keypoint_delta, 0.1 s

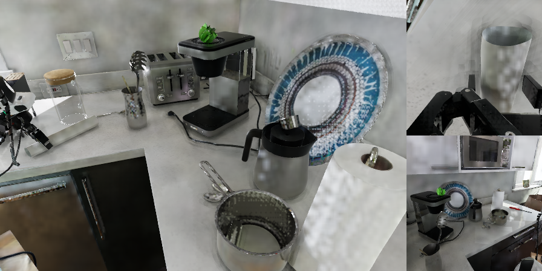R -597 516 795, 20 94 28, -81 -1 59, 60. Camera 539, -1 53 85, 100 2 0

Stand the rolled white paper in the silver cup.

R501501500494499504510501493
